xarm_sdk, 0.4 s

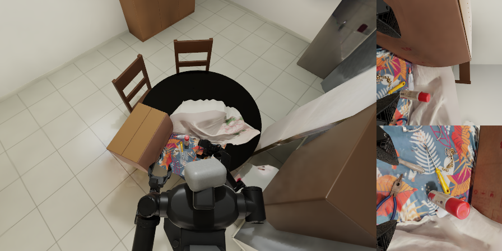R 417 -14 86, 36 47 -80, 90 -40 17, 92. L 271 242 200, 96 -11 -25, -11 -99 -1, 92. Camera -36 59 1340, 46 1 -89, 2 -100 0
right.set_servo_cartesian([417.3, -14.3, 85.5, 168.2, -35.0, 72.6])
right.set_gripper_position(850)
left.set_servo_cartesian([271.0, 241.6, 200.2, -177.5, -75.4, -8.8])
left.set_gripper_position(850)

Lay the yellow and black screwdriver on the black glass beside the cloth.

right.set_servo_cartesian([391.1, -15.7, 81.5, 170.0, -21.6, 77.4])
